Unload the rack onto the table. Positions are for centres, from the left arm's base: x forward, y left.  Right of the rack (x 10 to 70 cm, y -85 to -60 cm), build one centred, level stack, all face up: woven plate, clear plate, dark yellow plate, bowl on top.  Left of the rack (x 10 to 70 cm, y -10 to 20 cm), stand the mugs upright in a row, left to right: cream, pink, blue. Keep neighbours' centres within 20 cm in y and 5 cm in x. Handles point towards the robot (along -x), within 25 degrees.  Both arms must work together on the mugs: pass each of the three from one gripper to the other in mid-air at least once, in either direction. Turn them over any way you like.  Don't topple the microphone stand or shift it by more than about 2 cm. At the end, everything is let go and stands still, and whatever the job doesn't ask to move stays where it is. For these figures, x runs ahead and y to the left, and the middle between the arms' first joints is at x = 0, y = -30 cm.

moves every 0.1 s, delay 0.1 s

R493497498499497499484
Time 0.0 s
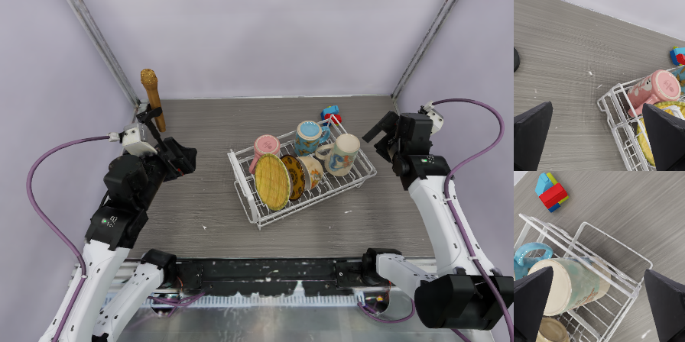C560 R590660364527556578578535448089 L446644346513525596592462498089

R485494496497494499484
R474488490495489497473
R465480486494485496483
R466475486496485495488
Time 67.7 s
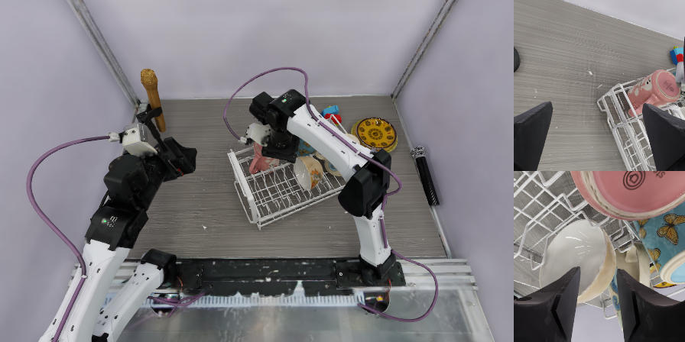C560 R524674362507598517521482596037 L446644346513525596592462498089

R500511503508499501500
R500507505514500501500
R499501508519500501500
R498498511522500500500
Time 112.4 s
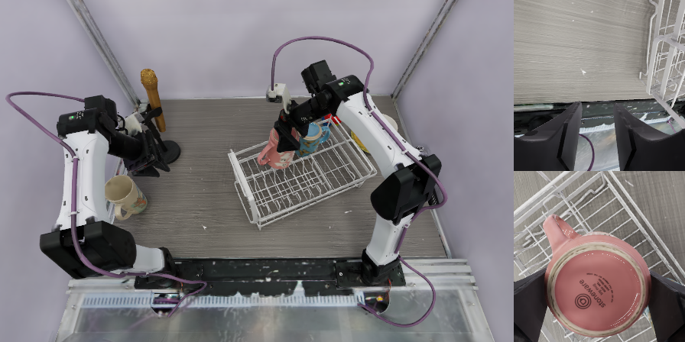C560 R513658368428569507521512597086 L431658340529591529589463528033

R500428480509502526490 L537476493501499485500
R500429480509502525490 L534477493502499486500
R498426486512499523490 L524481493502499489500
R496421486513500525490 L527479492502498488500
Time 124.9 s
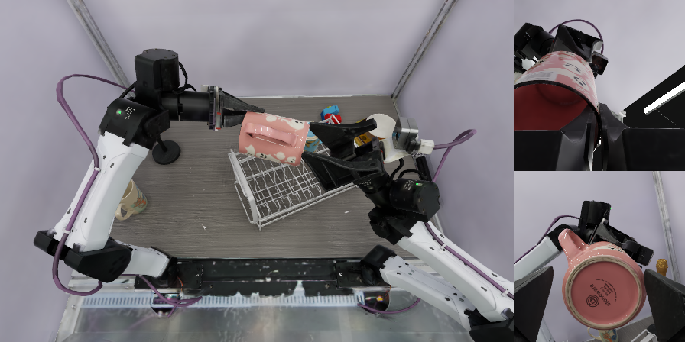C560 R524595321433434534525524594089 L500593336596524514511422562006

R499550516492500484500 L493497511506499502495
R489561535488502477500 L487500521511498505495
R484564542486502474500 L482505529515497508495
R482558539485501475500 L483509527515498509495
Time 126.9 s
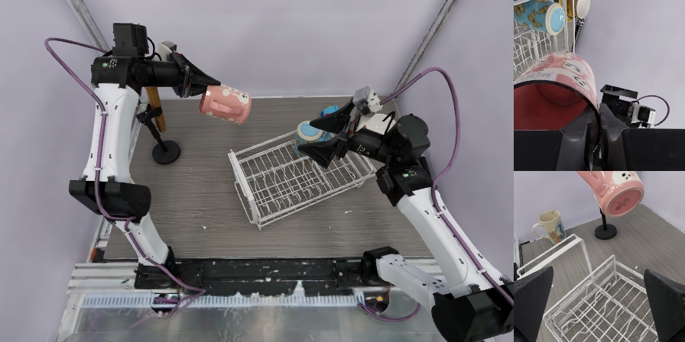C560 R526624349409495540539512591089 L472614379579543544536410523006

R511546520489497483500 L484522502513509507495
R514548521489496481500 L484529501514510509495
R516546525490496480500 L481530501515510511495
R518552527489495478500 L478532498517509513495
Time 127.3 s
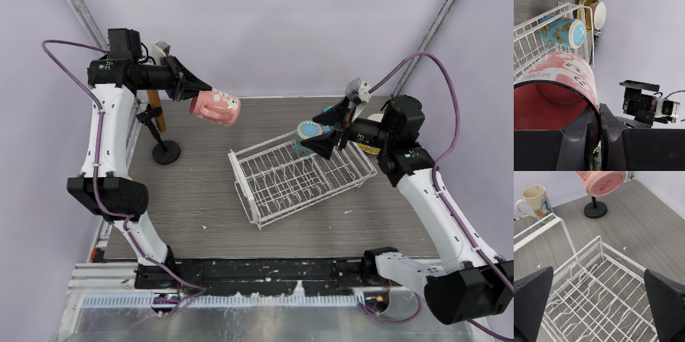C560 R529630357409509539540510591089 L466622381576546546545412514006

R518556524488495477500 L475531495519509516495
R516552519489495479500 L480526491518509515495
R517552517489495479500 L481521483519510516495
R519553517489495477500 L482517477520510517495
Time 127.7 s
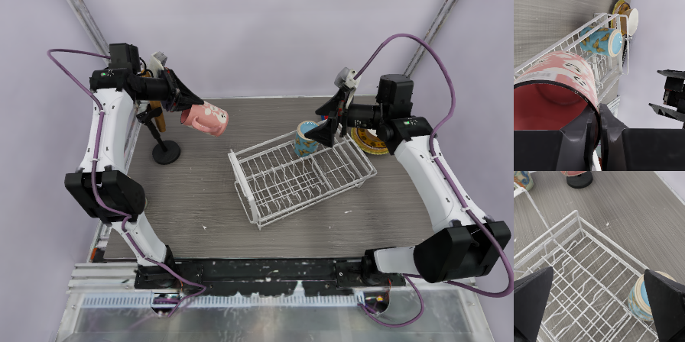C560 R533638367411527536539505592089 L457636383570553547557418507006

R518548515490496479500 L485513476518510516495
R520551515489496478500 L484515474517510517495
R521554512488496477500 L483518474516511519495
R520550510489496479500 L483521474514510518495
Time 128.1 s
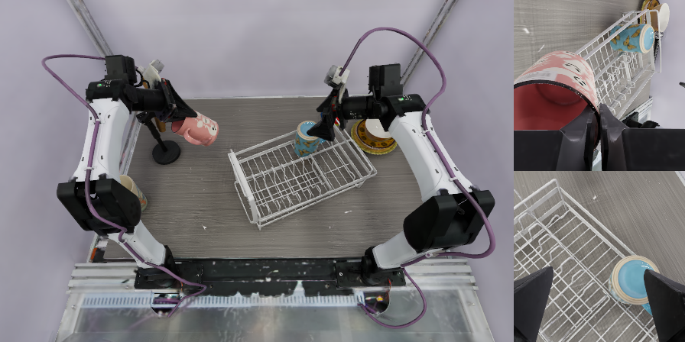C560 R536645376416543533536499593089 L451643378563559550570428497006

R521552510488496479500 L482523471512510519495
R522554508487495478500 L482523469512511519495
R522550508487495479500 L484522470511511519495
R521550506487495480500 L483523468510511519495
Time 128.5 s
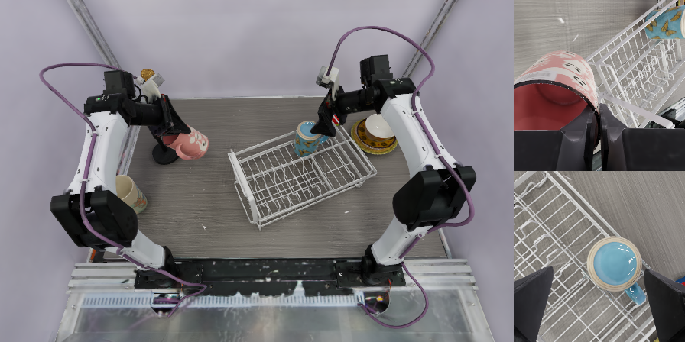C560 R540654384424558530534495594089 L445653370555567550581442490006

R521550502486495482500 L483523467509512520495
R519546499486495483500 L482524467508512520495
R515540496487496487500 L482525466506512520495
R513536491487497489500 L481527465505512520495
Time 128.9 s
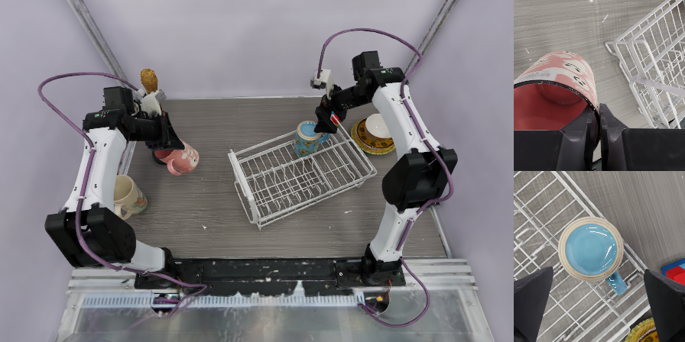C560 R545662391433570526531493595089 L440660361545574550589457483006

R510531488487497492500 L481528464504512520495
R507525487489497494500 L481530462502513520495
R505522486489497496500 L481529463502513520495
R504522483489497497500 L482528465501513519495
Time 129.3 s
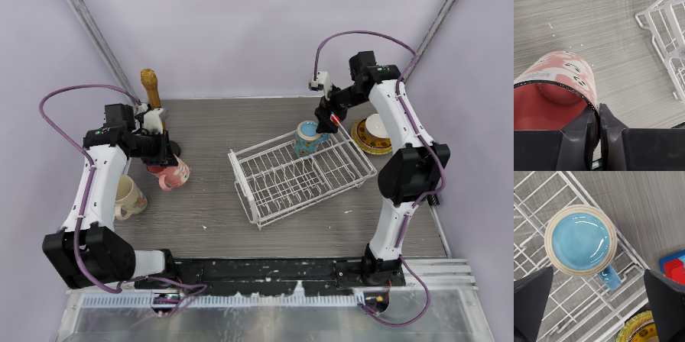C560 R547665392438574525530493595089 L434668351535581548594473478006

R503521483489498497500 L486522472501512515495
R503521484489498498500 L488520476500511514495
R503521484489498498500 L489518479500510512495
R503519485490498498500 L491519479499510511495
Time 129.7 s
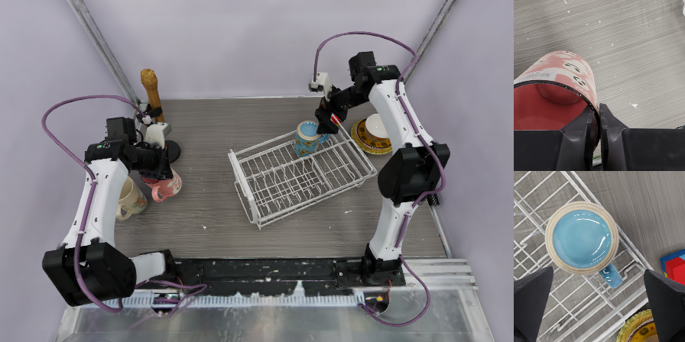C560 R547666392438575523529494596089 L430674344527585546595485472006

R502516487491498498500 L492518480499509509495
R502510490494499499500 L493515483499509508495
R501505493496500500500 L494513485499508507495
R500502497 L496510488500508506495
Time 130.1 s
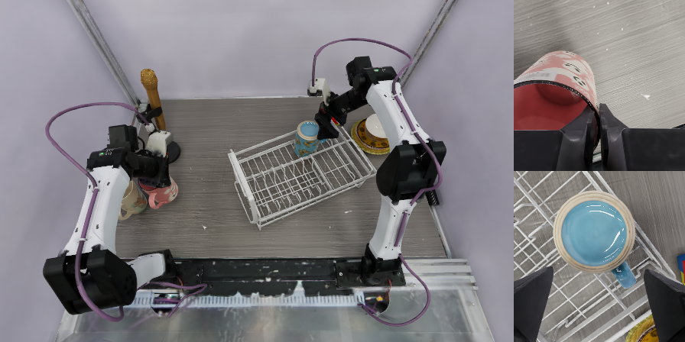C560 R548670389439578517527501596089 L428677340523587543595491469006

L497511489500507505495
L497513488500507505495
L497514488499507505495
L497513490500507505495
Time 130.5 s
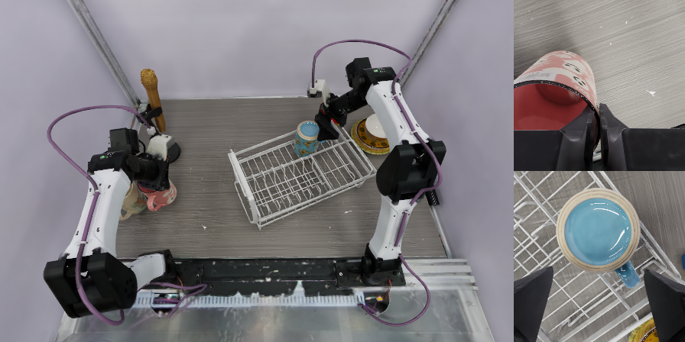C560 R548671388439578515527502596089 L427679338521588542594493468006

R500498501 L497510493500507504495
R500498501 L498508494501507503495
R500498501 L499506495501506503495
R500498501 L499506495501506503495
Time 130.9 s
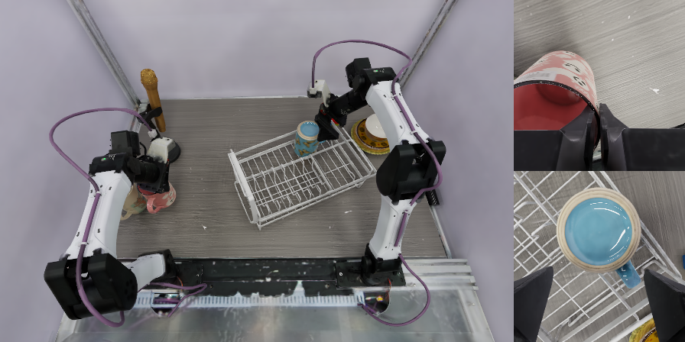C560 R548671388439578515527502596089 L427680338520589542594494467006

R500498501 L500506494500506503495
R500498501 L500506494500506503495
R500498501 L500505494500505502495
R500498501 L500503496500504502495
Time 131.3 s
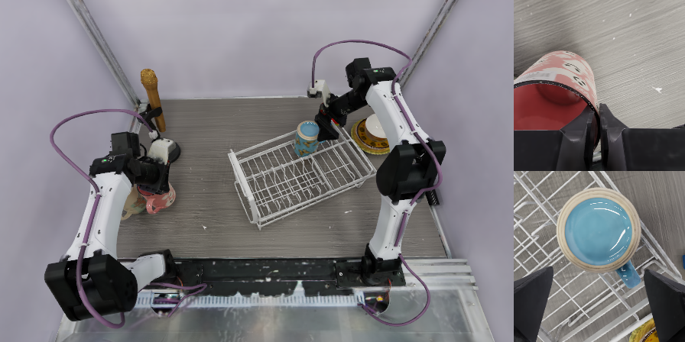C560 R548671388439578515527502596089 L426681337520589542594495465006

R500498501 L500501498
R500498501
R500498501
hold
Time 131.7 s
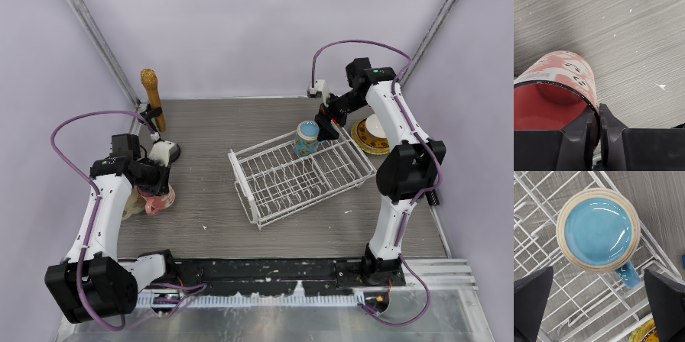C560 R548671388439578515527502596089 L426682336520589541593497462006

hold
R494506501 L500507500498500498495
R488514502 L500512500496500497495
R482520504 L501520500496500497495
R478520505 L502524501496501497495
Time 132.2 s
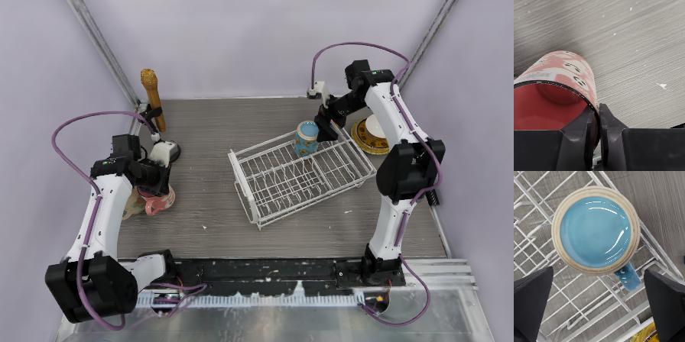C560 R548674389439578515528503596089 L426683336520589540592496462006

R475517507503499500500 L502523501498500497495
R475520508 L502519503
R479518507 L502511505
R483516508 L502506505
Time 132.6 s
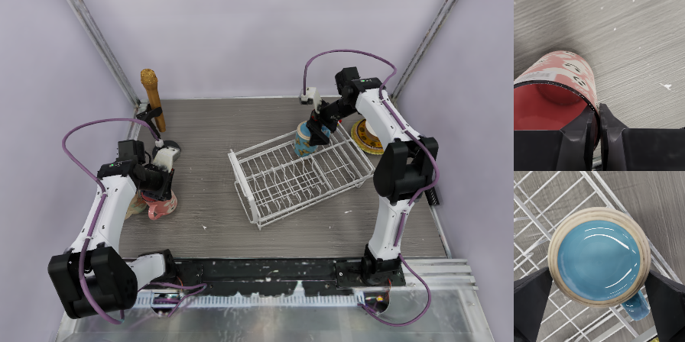C560 R542680389438577515528503596089 L426690335520591537592495462006

R489513506 L502502505
R493510504 L503502503
R495510502 L503503502
R496510501499500497500 L503503501499500497495
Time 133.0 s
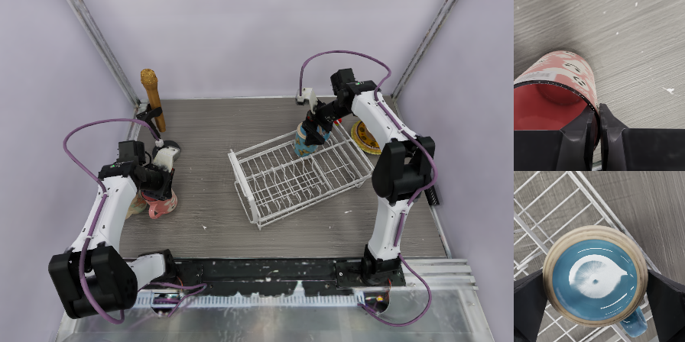C560 R539681391437576517528501596089 L426690336520590539592496462006

R496510500499499497471 L503503501499500497520
R496510500499499497471 L503502500499500498520
R497510501499499497477 L503501499499500498517
R498510500499499497477 L503502496
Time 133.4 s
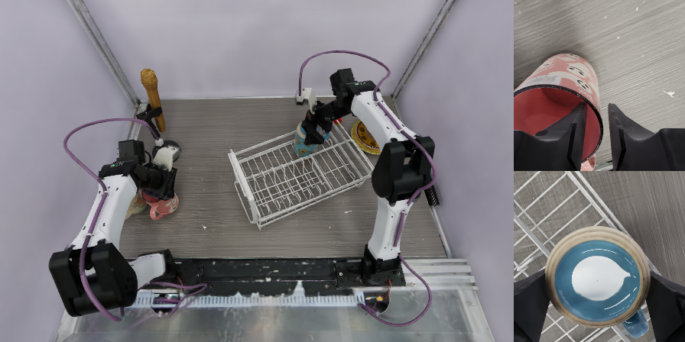C560 R539681391437576518528501596084 L426690337521589540592495462024

R498509500498500497477 L502502495
R499509500 L502502495
R499509500 L501502495
R499509500 L501502495
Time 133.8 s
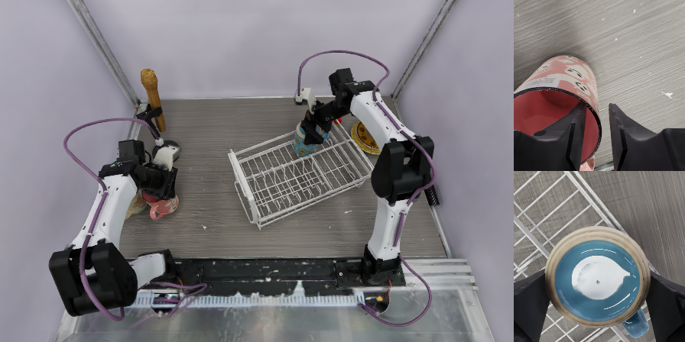C560 R539681391438576518528500596084 L426690337522589540592494462024

R499509500 L501501496
R500504499 L500496496
R500499499 L499490496
R500488498 L497476496
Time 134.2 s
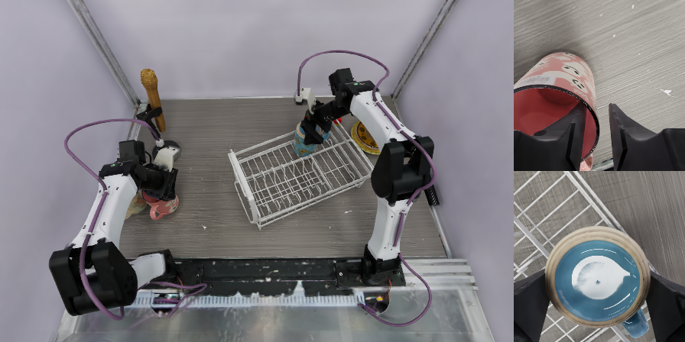C560 R538681391438577518528500596084 L427691336522590537592493462024

R501478497 L496463498
R502465496 L503456505503498494500
R502452495 L512457507503496487500
R500439494501502504490 L521465509502495481505
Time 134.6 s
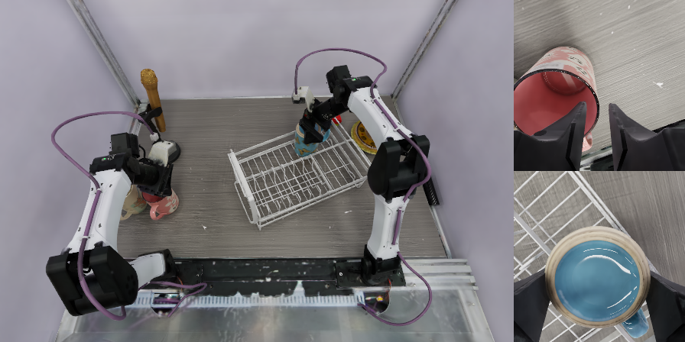C560 R539680391441580515528503596084 L426682336524589538593491464024

R497430492502504507490 L526470512502493477505
R497439489501504508490 L523478510501494480500
R492446487496509511490 L525475513502493478500
R486453487492514515490 L526470516504492476500
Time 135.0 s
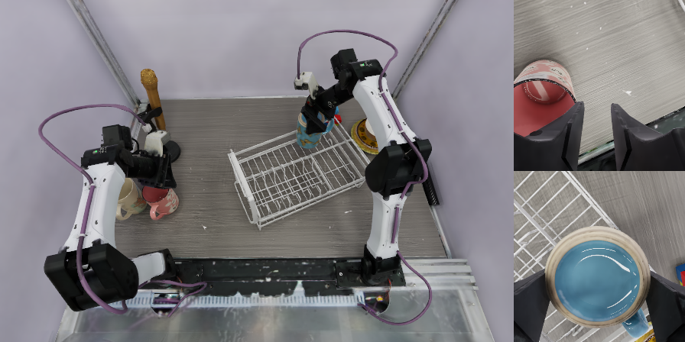C560 R539666391441579518532502595084 L432675339537584541591475469029

R480457488488517519490 L530464521505491472505
R475457490488518522490 L531461523506491471505
R471456492487518524490 L532459527507492470500
R468457494487518524490 L531457528508493470500
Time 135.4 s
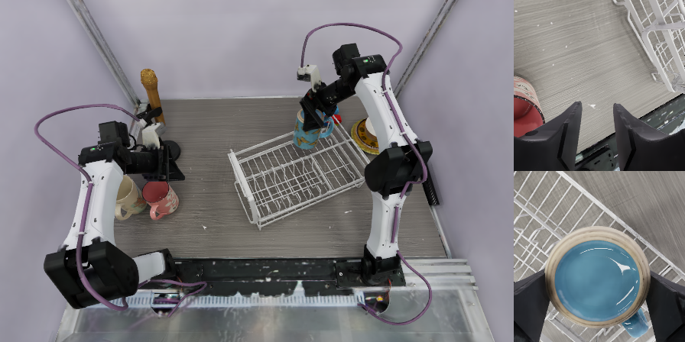C560 R537662389439577518548518586084 L440669342552573544585453477033

R466456496487517525490 L532456529508494469500
R464457498488516525490 L533455529509494469500
R464458499487515525490 L534458528508495468500
R464459500486515525490 L536462526508496468500
